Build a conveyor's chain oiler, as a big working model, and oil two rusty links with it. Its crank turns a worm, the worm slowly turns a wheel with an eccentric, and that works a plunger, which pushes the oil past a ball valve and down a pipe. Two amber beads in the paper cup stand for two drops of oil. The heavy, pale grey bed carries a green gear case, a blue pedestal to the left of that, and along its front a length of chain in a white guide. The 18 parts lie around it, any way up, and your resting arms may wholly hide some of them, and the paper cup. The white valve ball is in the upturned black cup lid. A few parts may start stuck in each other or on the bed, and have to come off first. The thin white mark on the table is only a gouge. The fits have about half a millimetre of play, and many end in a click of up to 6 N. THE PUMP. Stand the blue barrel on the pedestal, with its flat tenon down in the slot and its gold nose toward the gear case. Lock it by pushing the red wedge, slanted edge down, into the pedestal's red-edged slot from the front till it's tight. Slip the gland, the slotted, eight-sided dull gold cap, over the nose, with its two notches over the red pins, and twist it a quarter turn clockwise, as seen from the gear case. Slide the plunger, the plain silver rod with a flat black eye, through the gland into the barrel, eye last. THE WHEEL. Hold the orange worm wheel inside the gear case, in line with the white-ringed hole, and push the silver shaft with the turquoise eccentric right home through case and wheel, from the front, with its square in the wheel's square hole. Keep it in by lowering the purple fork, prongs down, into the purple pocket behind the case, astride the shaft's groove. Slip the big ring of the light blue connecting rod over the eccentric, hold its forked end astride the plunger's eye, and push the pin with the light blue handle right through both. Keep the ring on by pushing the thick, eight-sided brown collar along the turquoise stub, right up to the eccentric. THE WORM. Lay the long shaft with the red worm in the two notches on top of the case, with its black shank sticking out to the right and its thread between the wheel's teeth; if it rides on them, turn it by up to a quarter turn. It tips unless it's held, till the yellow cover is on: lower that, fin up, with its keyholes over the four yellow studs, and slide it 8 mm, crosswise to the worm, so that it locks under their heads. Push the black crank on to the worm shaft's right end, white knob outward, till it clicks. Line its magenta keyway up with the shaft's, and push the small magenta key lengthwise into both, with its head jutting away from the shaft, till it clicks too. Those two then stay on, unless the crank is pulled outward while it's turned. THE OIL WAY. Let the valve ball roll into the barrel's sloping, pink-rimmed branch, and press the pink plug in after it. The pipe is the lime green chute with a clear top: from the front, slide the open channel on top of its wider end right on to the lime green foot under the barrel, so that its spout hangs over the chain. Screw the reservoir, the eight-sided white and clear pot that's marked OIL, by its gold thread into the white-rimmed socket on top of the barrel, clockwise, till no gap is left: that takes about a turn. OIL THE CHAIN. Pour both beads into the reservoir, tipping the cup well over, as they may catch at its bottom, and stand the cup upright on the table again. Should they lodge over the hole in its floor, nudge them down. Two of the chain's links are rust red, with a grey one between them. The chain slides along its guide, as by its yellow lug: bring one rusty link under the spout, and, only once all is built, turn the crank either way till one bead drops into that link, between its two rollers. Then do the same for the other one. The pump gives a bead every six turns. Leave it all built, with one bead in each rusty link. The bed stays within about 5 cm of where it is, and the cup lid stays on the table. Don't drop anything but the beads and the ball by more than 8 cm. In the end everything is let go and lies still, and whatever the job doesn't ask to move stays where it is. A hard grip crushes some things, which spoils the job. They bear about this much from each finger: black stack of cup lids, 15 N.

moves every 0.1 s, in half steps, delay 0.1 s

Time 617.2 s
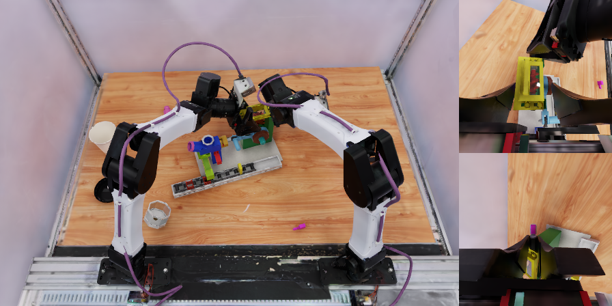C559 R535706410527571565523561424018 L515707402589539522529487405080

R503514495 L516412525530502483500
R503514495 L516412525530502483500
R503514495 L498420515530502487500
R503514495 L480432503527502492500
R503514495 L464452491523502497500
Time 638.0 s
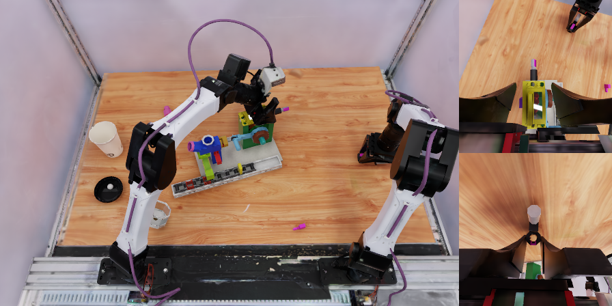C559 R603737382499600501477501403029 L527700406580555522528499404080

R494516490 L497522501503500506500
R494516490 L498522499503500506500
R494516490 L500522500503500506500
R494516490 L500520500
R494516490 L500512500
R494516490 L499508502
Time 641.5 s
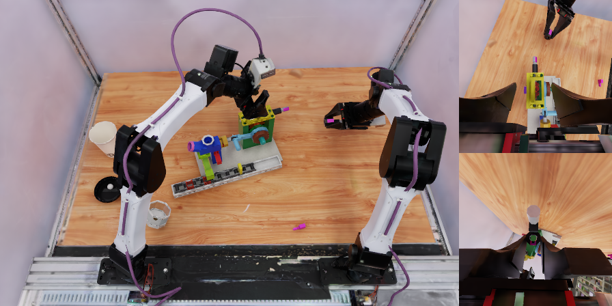C559 R573718407460585535509541409029 L520690405581553524528501404080

R392426549557456525490 L502510504
R412430538548464520490 L502510504
R418438523540468518490 L502510504
R429448513532474516490 L501510503
R430454506529476514490 L501508503
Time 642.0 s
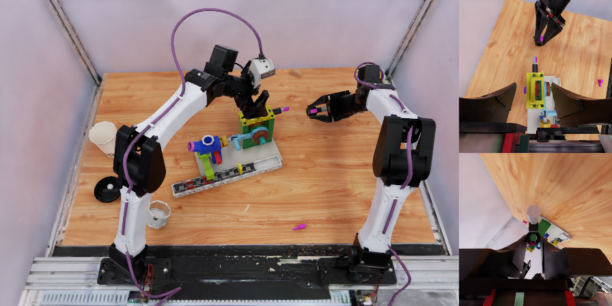C559 R559713413444571543518561423029 L520690405581553524528501404080

R434454504525478512490 L501508503
R440450505525480512490 L501506503
R449448505525484509490
R454450504522486510490
R457450503520486509490
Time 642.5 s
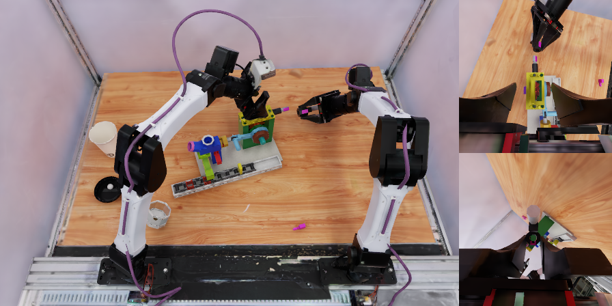C559 R553713413440567542521565427029 L520691405581554523528500404080

R457446503520488509490
R458446501518490508490
R459448500518492508490
R465446501517492507490
R470442504519492506490
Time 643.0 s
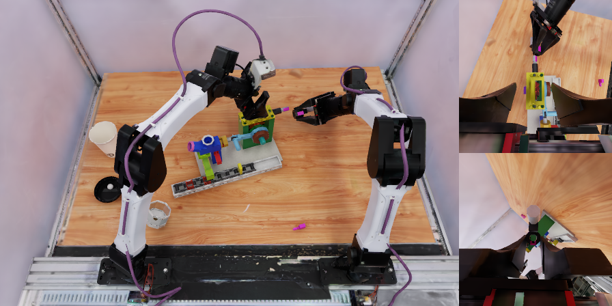C559 R549714412438567541522565428029 L520691405581554523528500404080

R475436507519494506490
R477436508519494506490
R475438507519494506490
R476438505519492506490
R479440504518492505490
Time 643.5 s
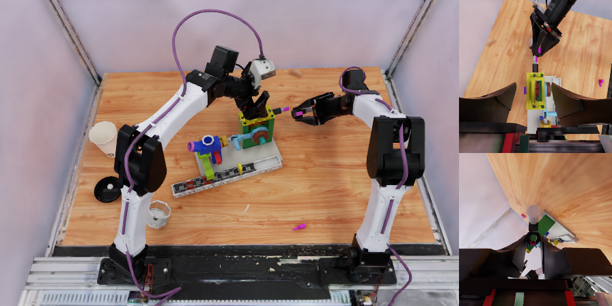C559 R548714413438566542522567429029 L520691405581554524528500404080

R485450503513494505490
R494468503510496503490
R497488505
R499498506
R502500505
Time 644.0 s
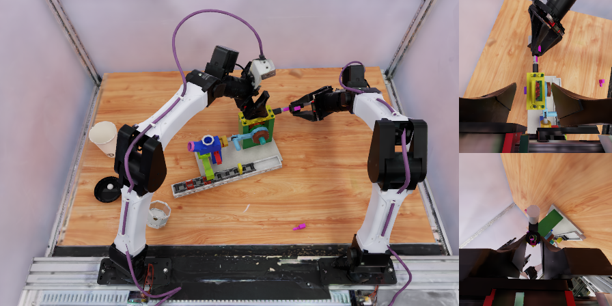C559 R546707412435561545522572434029 L520691405581554524528501404080

R502500505
R502500505
R502500505
R501502503
R502506501
R500508500
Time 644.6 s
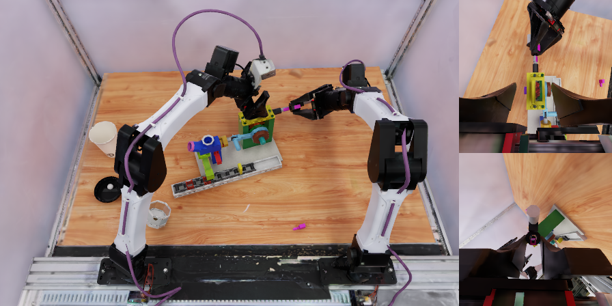C559 R546706413435560545522573435029 L520691405581554524528501404080

R500508500
R500508500
R498508499500502500490
R495508497503502502490
R490508497505502503490
R489510491504502505490
R486510488
R486504488
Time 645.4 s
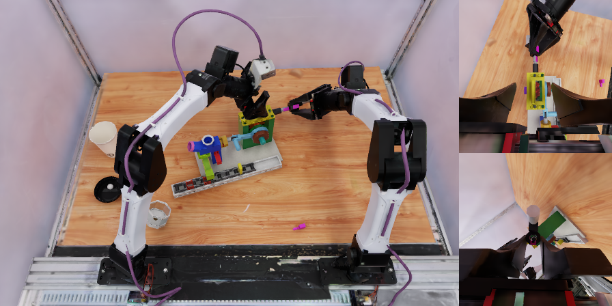C559 R545707414434559547522575437029 L520691405581554524528501404080

R486500488
R486498485
R482500483
R477500480
R479498481
